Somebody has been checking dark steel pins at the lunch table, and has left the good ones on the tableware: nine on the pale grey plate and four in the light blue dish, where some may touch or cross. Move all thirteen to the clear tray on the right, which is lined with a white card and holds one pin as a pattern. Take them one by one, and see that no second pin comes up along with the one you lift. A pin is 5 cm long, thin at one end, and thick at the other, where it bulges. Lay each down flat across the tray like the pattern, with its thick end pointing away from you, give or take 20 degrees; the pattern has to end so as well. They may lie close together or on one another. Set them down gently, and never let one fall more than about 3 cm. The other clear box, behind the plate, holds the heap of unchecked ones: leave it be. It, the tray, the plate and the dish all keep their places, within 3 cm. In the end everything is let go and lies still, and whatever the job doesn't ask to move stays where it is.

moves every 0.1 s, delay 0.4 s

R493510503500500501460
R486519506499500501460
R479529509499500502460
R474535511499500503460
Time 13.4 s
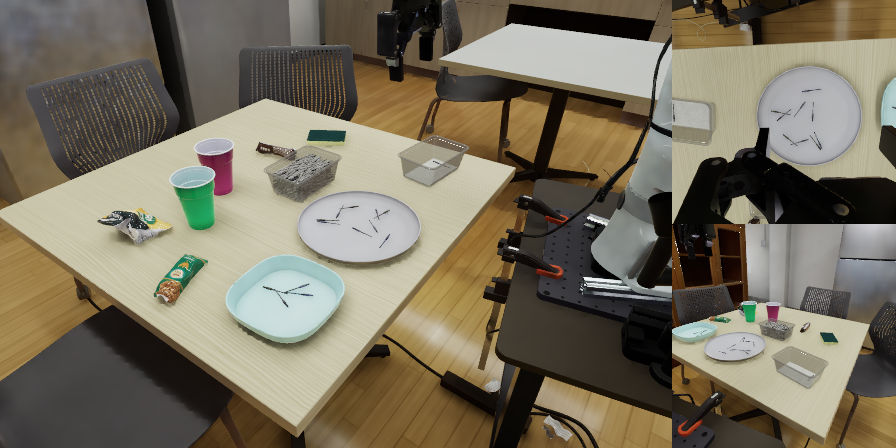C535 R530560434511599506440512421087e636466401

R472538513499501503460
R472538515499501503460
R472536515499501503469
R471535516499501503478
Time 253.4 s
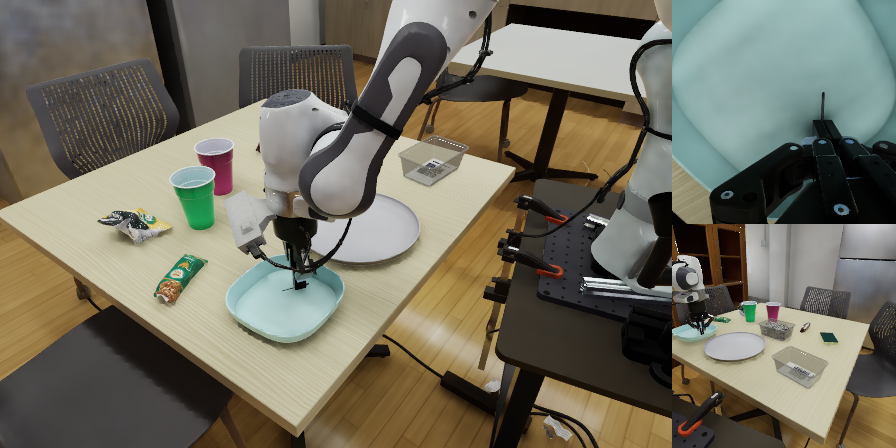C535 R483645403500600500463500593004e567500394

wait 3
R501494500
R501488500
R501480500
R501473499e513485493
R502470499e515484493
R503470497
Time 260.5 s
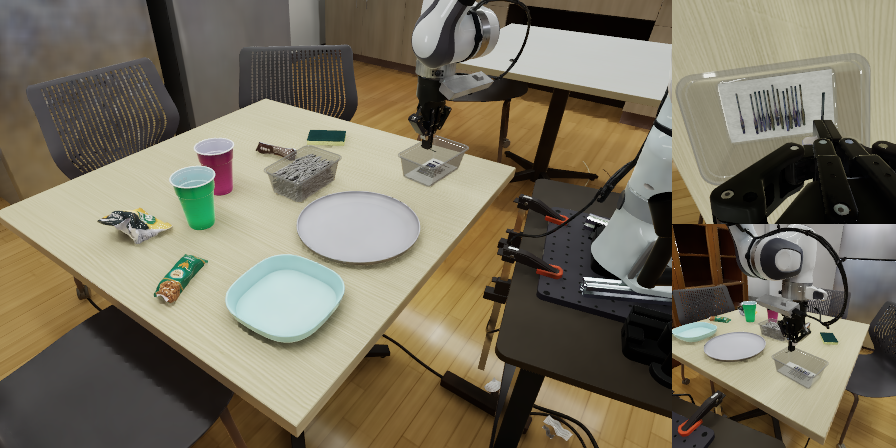C535 R555629507501600498426500433003e600480440

R495519505502498502497
R495517504502499502497
R494513503
R494511503
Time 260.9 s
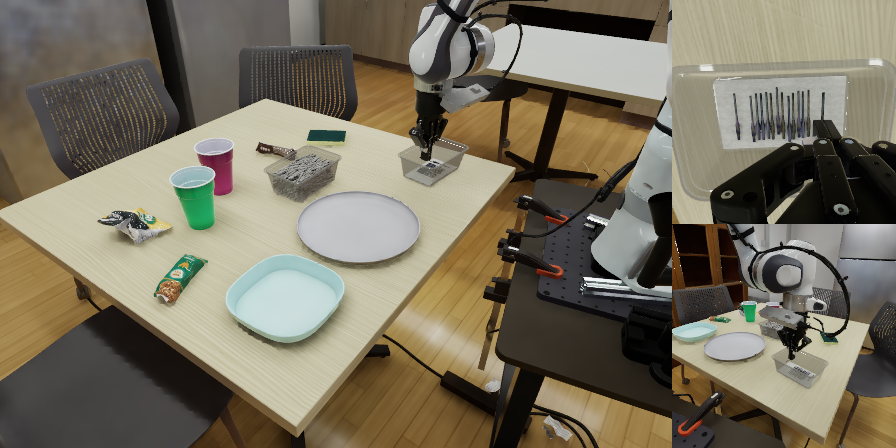C535 R555635507502600498430500428003e597484443

R494510503502500502497
R495511504502500502497
R495509504502500502497
R495510503502499502497
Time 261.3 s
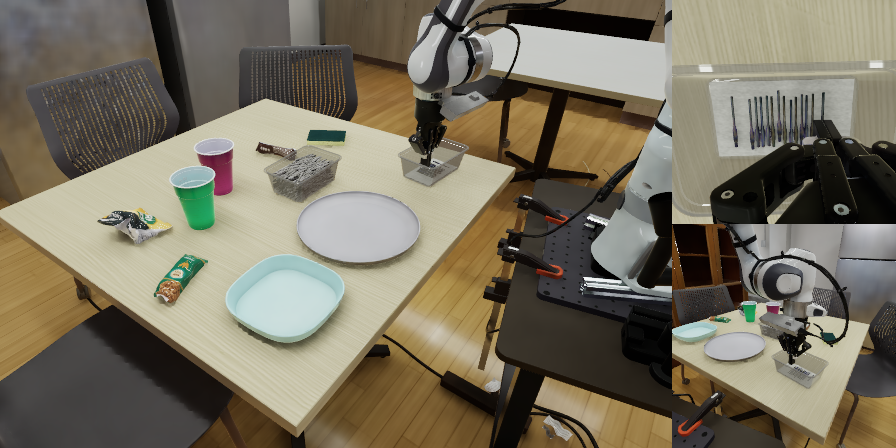C535 R555639507502600498431500428003e595486446

R495509503503499502497
R495507503503499502497
R495505502502500502497
R495504502
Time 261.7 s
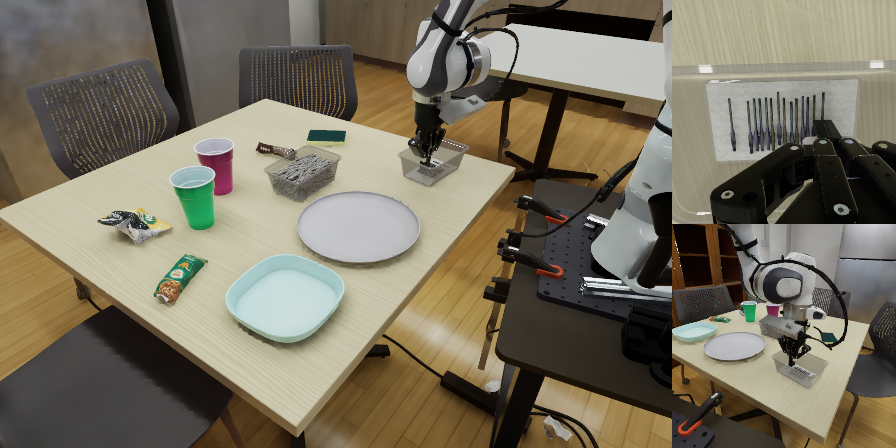C535 R555641508502600498431500428003e594488447

R494502502
R496502502
R498502501
hold
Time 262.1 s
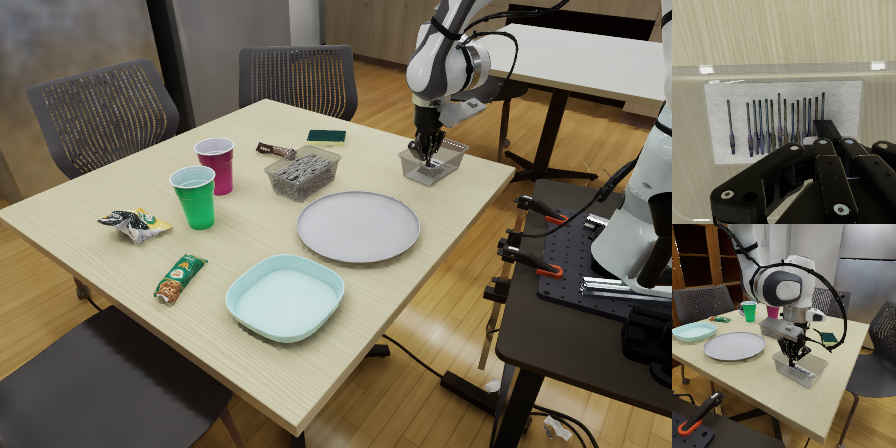C535 R555643508502600498431500428003e594489448

hold
hold
hold
hold
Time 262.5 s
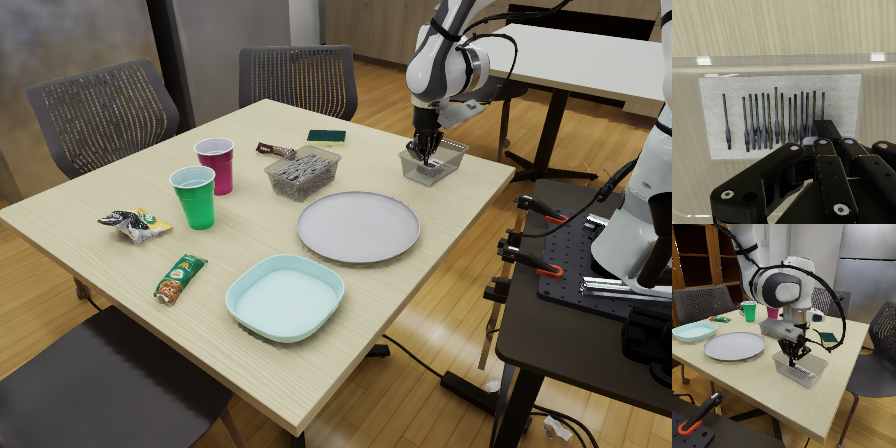C535 R554644508500600500431500428003e594489448

R500499500500500500514
R500499500500500500513
R500499500500500500512
hold
hold
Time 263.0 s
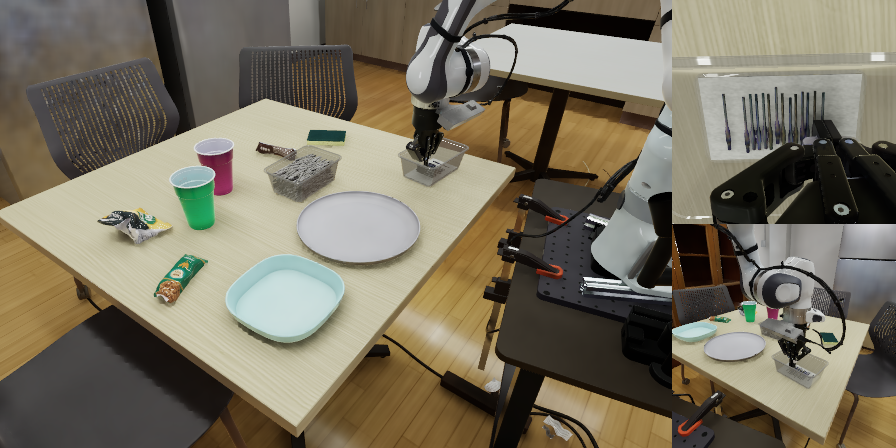C535 R554644508500600500431500428004e594489449

hold
hold
hold
hold
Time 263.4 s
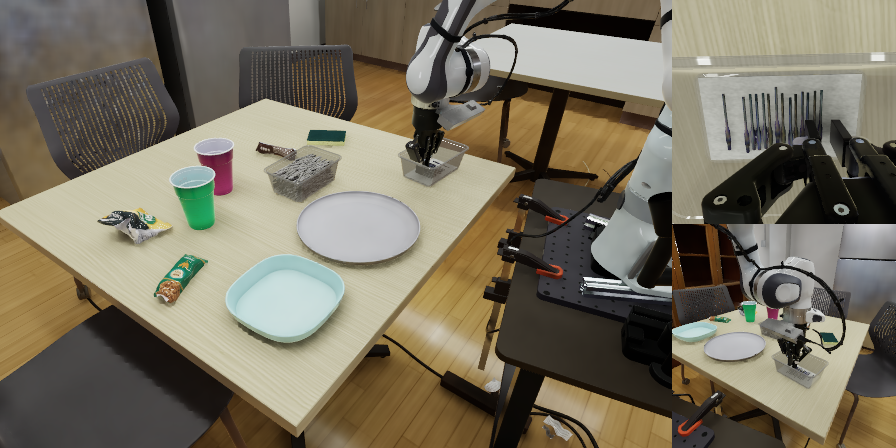C535 R554644508500600500431500428017e594489448

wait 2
R500486500
R500473500
R500460499
R503451497
R505446497
R507446497
R506449499
R504452501
R503458503499500497540
